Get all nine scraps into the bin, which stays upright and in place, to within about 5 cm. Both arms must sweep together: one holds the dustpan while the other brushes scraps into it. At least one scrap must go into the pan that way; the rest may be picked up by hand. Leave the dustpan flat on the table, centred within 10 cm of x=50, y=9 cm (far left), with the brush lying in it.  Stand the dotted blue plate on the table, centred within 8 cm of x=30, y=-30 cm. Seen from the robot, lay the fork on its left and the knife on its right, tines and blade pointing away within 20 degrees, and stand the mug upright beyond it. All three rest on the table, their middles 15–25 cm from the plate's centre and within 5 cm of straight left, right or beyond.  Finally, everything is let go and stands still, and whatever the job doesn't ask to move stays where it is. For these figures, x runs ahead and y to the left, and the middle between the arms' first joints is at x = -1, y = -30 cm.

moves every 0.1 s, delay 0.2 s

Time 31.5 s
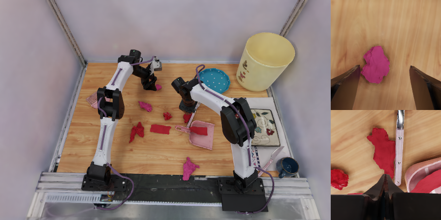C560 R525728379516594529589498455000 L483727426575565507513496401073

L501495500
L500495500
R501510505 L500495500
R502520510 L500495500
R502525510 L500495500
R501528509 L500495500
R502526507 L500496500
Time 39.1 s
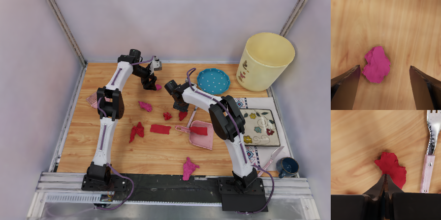C560 R519737389520590539590499456001 L483727426575565508513497401073

R497461481507489498540 L500497500
R498465485507490498540 L500497500
R499475492506493498524 L500497500
R498488502504496498510 L501497500
R500500502502498497500 L500497500
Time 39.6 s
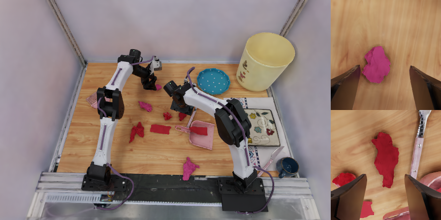C560 R519730383518589542592499462059 L483727426575565508513497401073

R500501501501498498500 L500498500
hold
hold
hold
R499502500 L500502500
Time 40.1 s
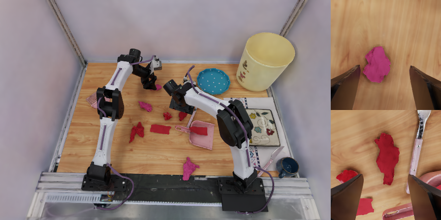C560 R518726383518588545593499464069 L483725426576565508513498401073

R498502499 L500502500
R499502499
R499502499
R500502499
hold
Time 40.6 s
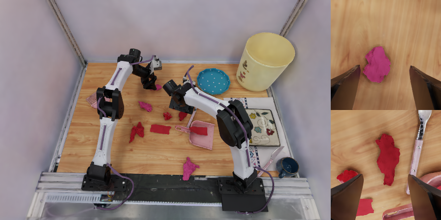C560 R518726383518587546594499465069 L483725426576565508513498401073

L499503503498491505500
L497505505496482509500
L495506507494470514507
L496501512494463516507
L500501517496461517508
L500504520497461516500
L500516518497471512500
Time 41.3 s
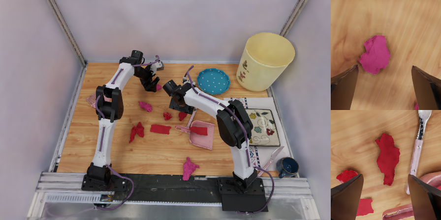C560 R518726383518587546594499465069 L481729426562576519536494407080

L501523518499480507500
L501525517501488503500
L500534512500493502500
L501534507499496502500
L501535503498497502500
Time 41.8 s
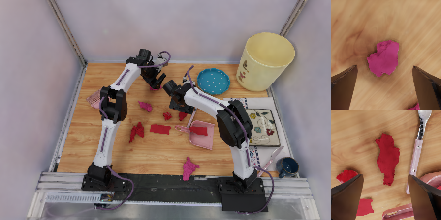C560 R518726383518587546594499465069 L482730430546582533559499420082

L501535502497498501500
L502535501497498501500
L502535500497499501494
L502535499497499501494
L502532499497499501487
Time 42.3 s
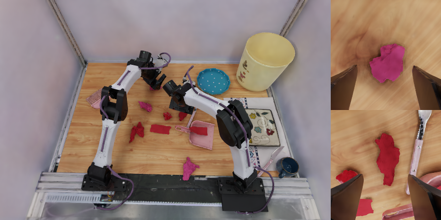C560 R518727383518587546594499465069 L482733432545582535561500421082

L502528500497499501487
L502525500497499501487
L502525499497499501487
L502524500497499501487
L502523500497499501487
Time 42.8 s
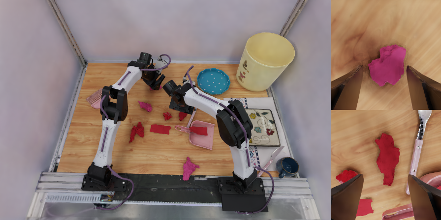C560 R518727383518587546594499465069 L482736432545582535561500421063

L502521499497499501487
L501513499499500501487
L501509499499500501487
L501509499499500501494
L500509498499500501494
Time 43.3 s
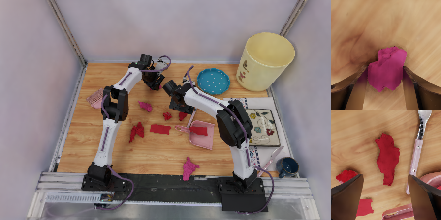C560 R518727383518587546594499465069 L482739432545583534562499422050

L500508498499500501494
L500508498499500501504
L500508498
L499508498
L499508497
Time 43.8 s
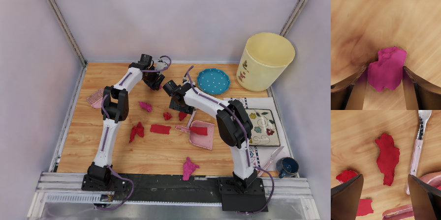C560 R518727383518587546594499465069 L482739432545582535562499422050

L499508497
L499508497
L499508497
L499508497
L499508497
L499508497
L499508497
L499508497
R502509502 L499508497
R503518504 L499508497
R505526506500500500494 L499508497
R504529508501499500494 L499508497
R502524508502499501495 L499508497
R500518509 L499508497
R499512510503500502500 L499508497
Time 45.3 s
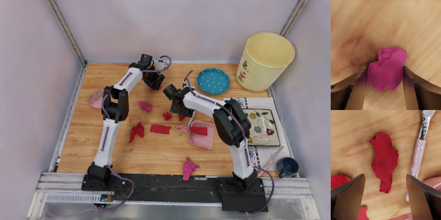C560 R519735382519588544594496466063 L482739433545582535562499422050

R499509510503500502500 L499508497
R500508509 L499508497
R502509507 L499508497
R502508507501501501494 L499508497
R503509506501501501494 L499508497
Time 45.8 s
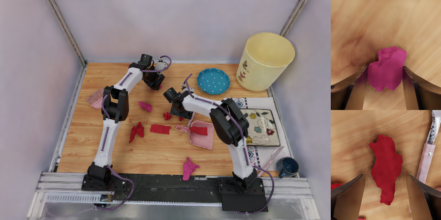C560 R519740383518587545594498467063 L482739433545582535562499422050

R504509505500501500487 L499508497
R505509503499501500487 L499508497
R505509502499501499487 L499508497
R505509502499501499487 L499508497
R506509501499501500487 L499508497
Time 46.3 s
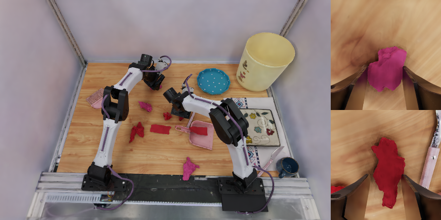C560 R518740384517587547594500467048 L482739433545582535562499422050

R505509501498501500487 L499508497
R505509500498501500487 L499508496
R505508500498501500487 L499508497
R504508500498501500487 L499508496
R504508500498501500504 L499508496
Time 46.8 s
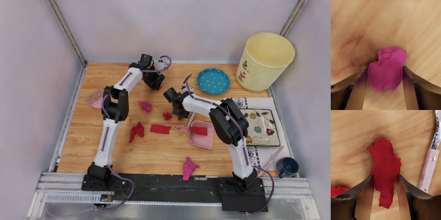C560 R518740384517586548594499467035 L482739433545582535562499422050

R504508500 L499508496
R504508500 L499508496
R504508500 L499508496
R504508500 L498508496
R504508500 L499508496
R504508500 L499508496
R504508500 L499508496
R504508500 L499508496
R504508500 L498508496
R504508500 L498508496
R504508500 L499508496
R504508500 L499508496
R504508500 L498508496
R504508500 L499508496
R505490499 L498506495
R506472498 L498503495
R513449501500500499500 L498497493
R520426506502499499500 L497490492
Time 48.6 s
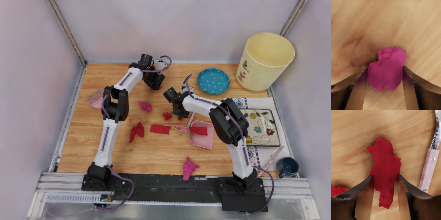C560 R518740384517586547594499467034 L483739433545582535562499422050

R531407518509497500500 L496478489
R540392528515495501500 L495467486
R550390534518493500500 L494448480498501502500
R555395536519492498500 L493430475498501502500
R556401536519491496500 L506418457498505502500
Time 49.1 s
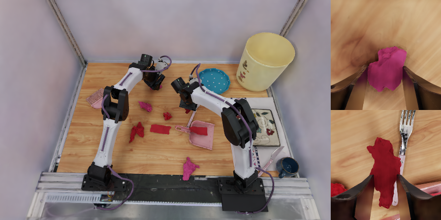C560 R529724388519585549594498466034 L483739432545582535562499422050

R555404534519490495500 L520408447501509501500
R553402534520489495500 L539411434503514500500
R551398535521488496500 L550424423503518500500
R550395535522488497500 L554445417501520502500
R549393534523488497500 L551461416500521503500
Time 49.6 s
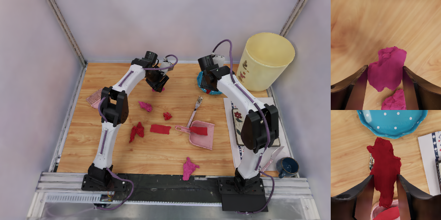C560 R553698402521576562596498470034 L490724416543586526556497417050

R552396533523488497500 L547468419500521503500
R553402531522488496500 L544469421501521503500
R560421532519491496500 L544468423503522502500
R565442535515493495500 L545468423503522501500
R568471535511496496500 L545472423503523501500
